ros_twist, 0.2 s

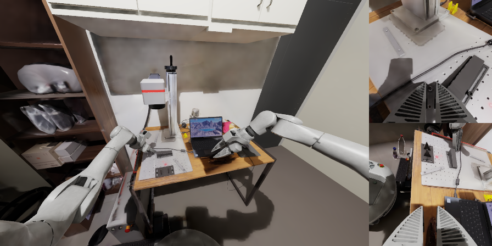R 523 -162 162, 19 55 -82, 93 17 33, 27. L 668 276 39, 47 -28 -84, -54 -84 -2, 17. Base. Camera 43 24 657, 87 1 -50, 1 -100 0

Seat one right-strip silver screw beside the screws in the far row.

right_twist: {linear: {x: 0.000, y: 0.000, z: 0.000}, angular: {x: 0.00, y: 0.00, z: 0.00}}
right_gripper: {position: 0.028}
left_twist: {linear: {x: 0.008, y: 0.004, z: 0.059}, angular: {x: 0.00, y: -0.05, z: 0.03}}
left_gripper: {position: 0.018}
cmd_vel: {linear: {x: 0.000, y: 0.000}, angular: {z: 0.00}}
